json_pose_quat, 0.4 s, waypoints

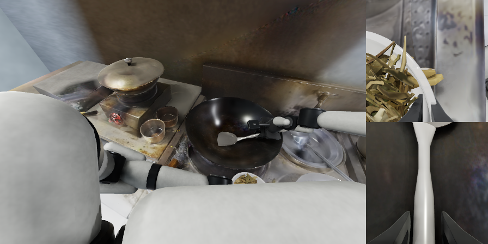R 470 -309 130, 27 21 -94, 96 -6 26, 26. L 154 -168 115, -15 -54 -83, -91 41 -10, 6. Base. Camera 65 55 678, 68 0 -73, -3 -100 -3
{"right": {"position": [0.470, -0.309, 0.130], "rotation": [0.016, 0.707, 0.686, 0.172], "gripper": 0.026}, "left": {"position": [0.154, -0.168, 0.115], "rotation": [0.217, 0.506, -0.811, 0.198], "gripper": 0.006}, "base": [0.000, 0.000, 0.000]}

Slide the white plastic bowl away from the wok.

{"right": {"gripper": 0.027}, "left": {"position": [0.159, -0.215, 0.109], "rotation": [0.217, 0.528, -0.795, 0.204], "gripper": 0.000}}
